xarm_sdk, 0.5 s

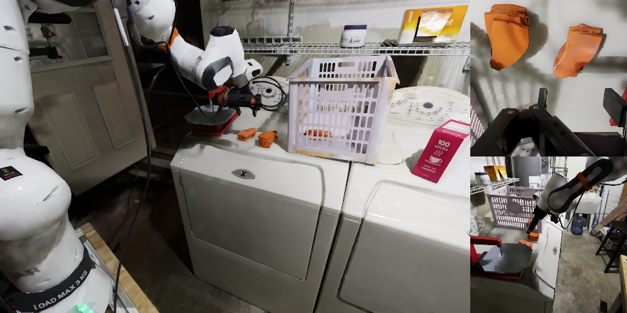R 711 94 117, 47 14 -87, -34 94 -3, 63. Camera 44 -455 449, 62 58 -52, 67 -75 -4
arm.set_servo_cartesian([710.6, 93.8, 116.8, -177.7, 29.1, -158.8])
arm.set_gripper_position(601)

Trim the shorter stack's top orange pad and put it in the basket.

arm.set_servo_cartesian([714.4, 112.8, 63.6, -179.9, 31.5, -164.1])
arm.set_gripper_position(603)
